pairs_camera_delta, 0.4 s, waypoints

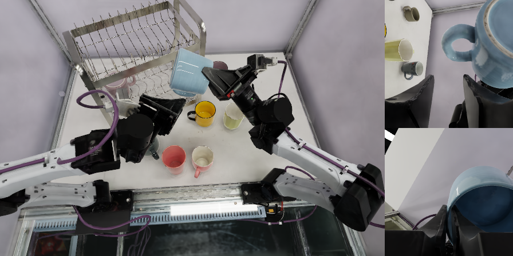R 37 -140 523, -64 -72 -28, -33 -8 94, 6. L -40 -61 594, 35 -72 60, 31 -52 -80, 36. Camera 857, 0 -47 -88

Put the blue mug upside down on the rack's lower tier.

R: position x=+0 y=+0 z=+0 rotation rx=+0.2 ry=+0.2 rz=+0.1 grip=-6 | L: position x=+10 y=-47 z=+33 rotation rx=+2.1 ry=+2.0 rz=+0.3 grip=+1
